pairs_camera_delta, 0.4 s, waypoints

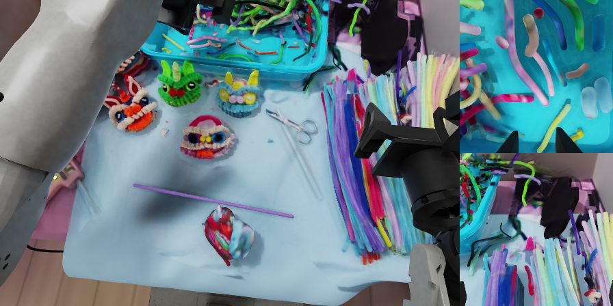R 245 -55 386, 11 -77 63, 99 9 -6, 89. L -90 -259 556, 6 11 99, -29 95 -9, 24. Camera 510, -4 -32 -95

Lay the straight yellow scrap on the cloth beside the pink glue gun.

R: position x=+0 y=-2 z=-2 | L: position x=-34 y=+6 z=+13 rotation rx=+0.3 ry=-2.3 rz=+1.3 grip=-1
